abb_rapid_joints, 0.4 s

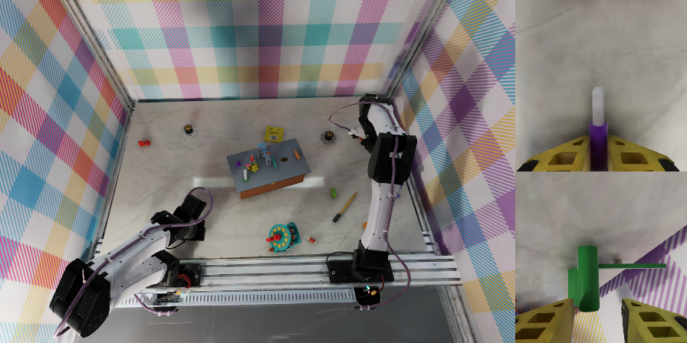R joints -8 137 117 -72 33 -51, 439 -462 57, -11 -54 -83, 71 -63 31, 32. L joints -33 53 20 -41 -7 -25, 148 232 14, 28 -5 -96, -11 -99 1, 10. Camera -162 21 959, 49 -1 -87, -2 -100 -1
T_ROB_R: MoveAbsJ [-8.1,137.1,117.5,-72.0,33.2,-51.4], vmax, fine, tool0;
T_ROB_R: g_MoveTo 31.6;
T_ROB_L: MoveAbsJ [-32.6,52.9,20.0,-41.3,-6.7,-25.3], vmax, fine, tool0;
T_ROB_L: g_MoveTo 9.6;

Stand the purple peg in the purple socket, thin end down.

T_ROB_R: MoveAbsJ [-8.9,137.2,114.5,-70.1,32.1,-51.8], vmax, fine, tool0;
T_ROB_R: g_MoveTo 31.8;
T_ROB_L: g_MoveTo 0.0;
